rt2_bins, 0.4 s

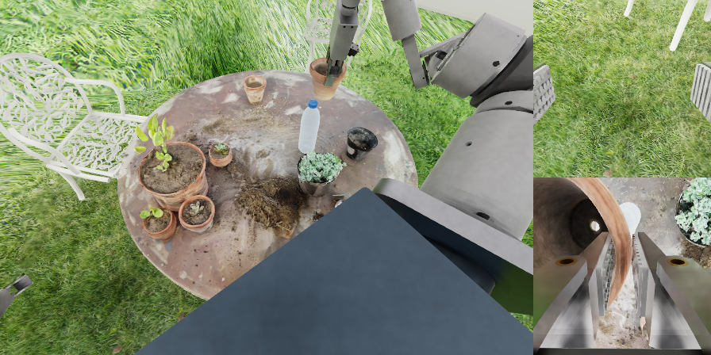R 476 -589 370, 12 -12 -99, -75 64 -17, 12. L 602 454 42, 73 2 -68, 2 -100 -1, 81. Base. Head -36 54. Camera 47 -36 817, 45 -35 -82, -59 -81 1

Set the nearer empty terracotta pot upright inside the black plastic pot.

0 117 117 124 128 128 128 243 128 128 128 128 128 128 0 128 128 128 128 128
